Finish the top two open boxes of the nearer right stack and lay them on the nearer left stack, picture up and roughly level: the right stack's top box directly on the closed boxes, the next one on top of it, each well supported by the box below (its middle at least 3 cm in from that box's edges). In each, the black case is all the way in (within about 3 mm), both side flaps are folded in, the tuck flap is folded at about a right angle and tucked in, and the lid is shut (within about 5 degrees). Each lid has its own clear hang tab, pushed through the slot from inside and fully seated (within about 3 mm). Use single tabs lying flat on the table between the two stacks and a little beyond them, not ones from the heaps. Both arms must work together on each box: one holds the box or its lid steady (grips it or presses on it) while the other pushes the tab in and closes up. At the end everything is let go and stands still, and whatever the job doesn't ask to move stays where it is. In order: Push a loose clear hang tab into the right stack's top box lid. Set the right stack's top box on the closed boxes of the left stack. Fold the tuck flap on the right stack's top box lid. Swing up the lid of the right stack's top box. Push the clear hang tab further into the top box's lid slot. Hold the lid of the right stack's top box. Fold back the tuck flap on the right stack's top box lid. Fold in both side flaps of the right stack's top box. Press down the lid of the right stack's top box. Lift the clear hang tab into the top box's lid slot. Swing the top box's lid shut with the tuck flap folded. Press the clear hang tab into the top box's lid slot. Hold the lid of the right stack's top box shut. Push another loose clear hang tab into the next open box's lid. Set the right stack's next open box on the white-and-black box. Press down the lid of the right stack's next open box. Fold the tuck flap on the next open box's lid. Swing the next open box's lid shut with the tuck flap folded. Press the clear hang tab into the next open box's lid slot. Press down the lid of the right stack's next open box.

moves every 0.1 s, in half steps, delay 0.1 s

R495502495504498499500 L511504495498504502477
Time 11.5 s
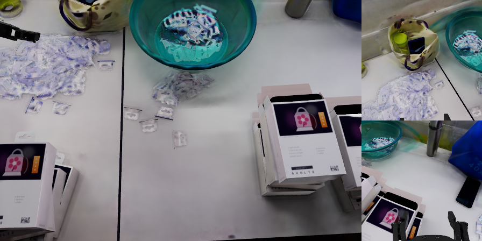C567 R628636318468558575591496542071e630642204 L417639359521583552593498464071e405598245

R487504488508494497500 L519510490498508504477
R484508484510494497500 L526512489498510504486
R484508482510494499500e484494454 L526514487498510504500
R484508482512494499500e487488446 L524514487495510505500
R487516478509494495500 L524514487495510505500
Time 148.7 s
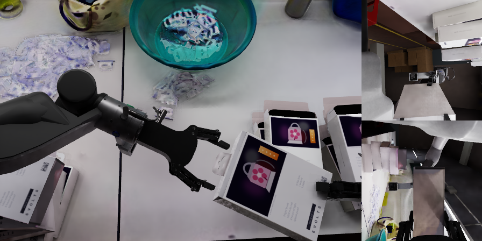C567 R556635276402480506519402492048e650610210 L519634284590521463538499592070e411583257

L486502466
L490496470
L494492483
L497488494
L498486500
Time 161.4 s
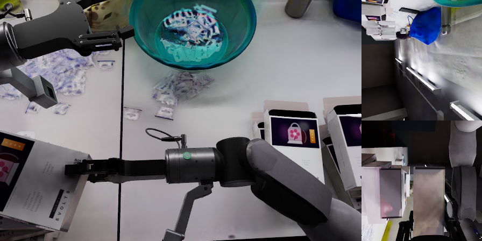C567 R458625279400493493507400498048e591659251 L481589330592500538462500592070e400586228

R481504506
R481506506500500496490
R483504504
R486500502
R487502504500500498490
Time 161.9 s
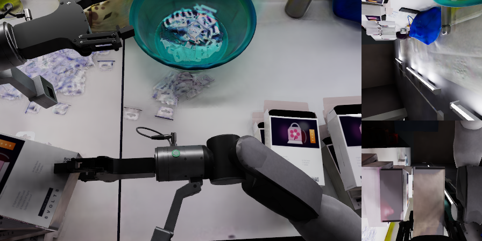C567 R454626279400495493505400499048e587658253 L481589330592500538462500592070e400586228

R491502505e500492518
R492502503e502490518
R492506503500500496490
R491508505
R491504505
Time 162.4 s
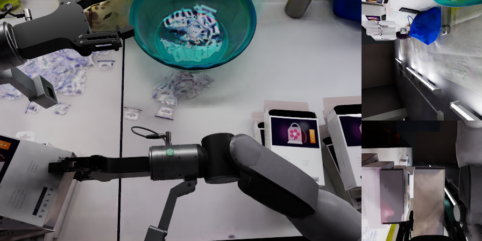C567 R452626280400497493503400500048e586657256 L481589330592500538462500592070e400586228

R490504503
R490502503500500498490e498490518
R490502503e500488520
R491504505502500496490
R491506505
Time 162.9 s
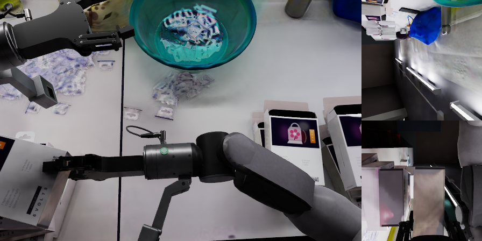C567 R449627280400498493502400500048e585656258 L481589330592500538462500592070e400586228

R491504505
R491504505498500498490
R494502503e500492514
R496500501e502492512
hold
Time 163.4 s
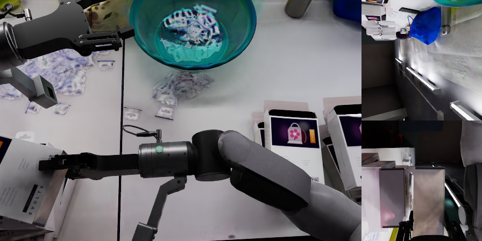C567 R448627281400499492500400501048e584655260 L481589330592500538462500592070e400586228

R500502504
R500502504
R501502504
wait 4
R500504500
R500508500
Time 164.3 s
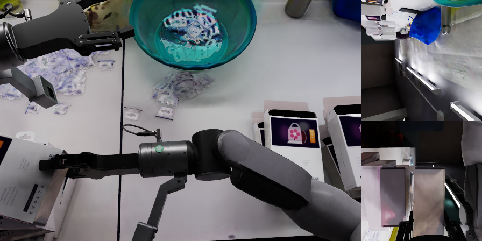C567 R448627281400500493500400500048e585655261 L481589330592500538462500592070e400586228

R500510498
R500512496
R500510496
R500512498e509494509
R500512498e511492509
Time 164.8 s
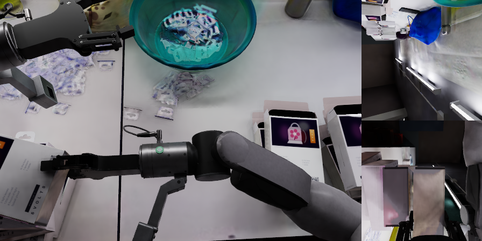C567 R448629281400499493501400500048e585655260 L481589330592500538462500592070e400586228

R500514500
R500508500
R500508500
R500508498
R500510498
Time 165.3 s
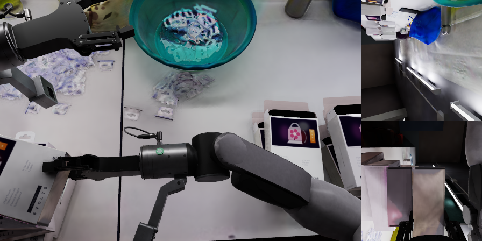C567 R448631281400500493500400500048e587654261 L481589330592500538462500592070e400586228

R500510498
R500510498
R500510498e507496507
R500512498e507494507
R500512498
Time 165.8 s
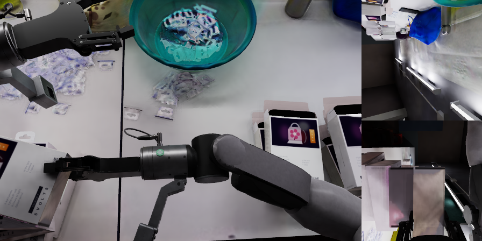C567 R448632281400499493501400500048e587654262 L481589330592500538462500592070e400586228

R500514498
R500516498
R500514498
R500514498
R500514498
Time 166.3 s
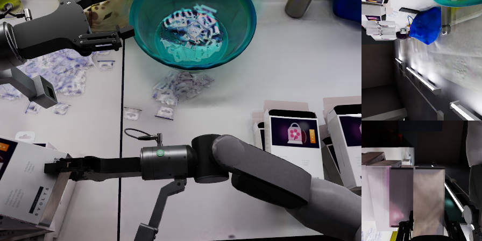C567 R448632281400498493502400500048e588653262 L481589330592500538462500592070e400586228

R500514500
R500514500
R500500500500500500490
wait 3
R500500500500500500523
R500500500500500500523
R500500500500500500520
R500496500500500500505
hold
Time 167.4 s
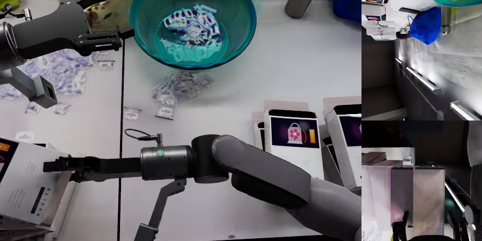C567 R448633281400499493501400500069e588653262 L481589330592500538462500592070e400586228

R500494500
R500494500
R512496501
R524498503
R530500504
R524502501
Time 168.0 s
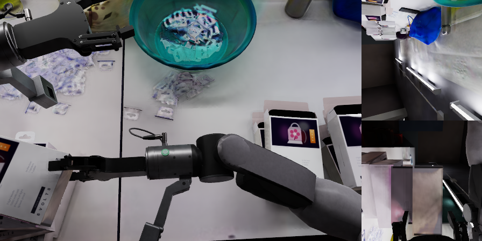C567 R451633281400499493501400500069e590653262 L481589330592500538462500592070e400586228

R524498501
R526492501
R528490501
R526492501
R522494501
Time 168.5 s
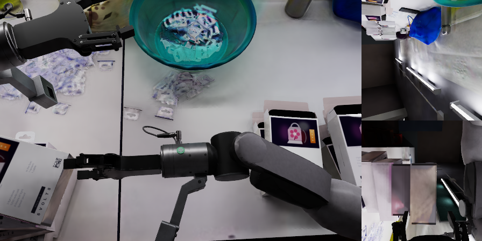C567 R457631282400499493501400500069e596652261 L481589330592500538462500592070e400586228

R514498500
R536478502
R564458504
R548468506
R518490502
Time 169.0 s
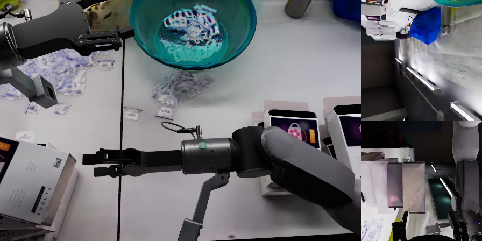C567 R466625282400499493501400501069e603651260 L481589330592500538462500592070e400586228

R500500498
R500502500
hold
hold
hold
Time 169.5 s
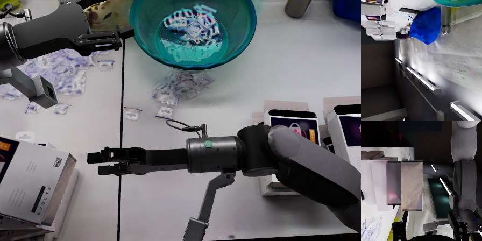C567 R467625282400499493501400500069e604650260 L481589330592500538462500592070e400586228

hold
hold
hold
hold
hold
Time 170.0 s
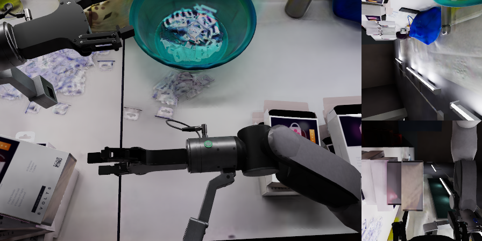C567 R467625283400499493501400500069e604650260 L481589330592500538462500592070e400586228

hold
hold
hold
hold
hold
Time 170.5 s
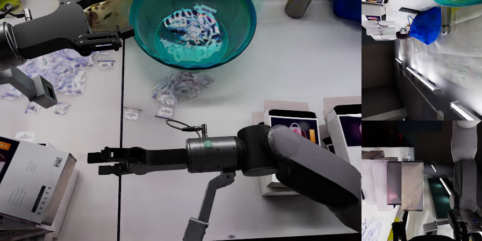C567 R467625283400499493501400500069e604650260 L481589330592500538462500592070e400586228

done
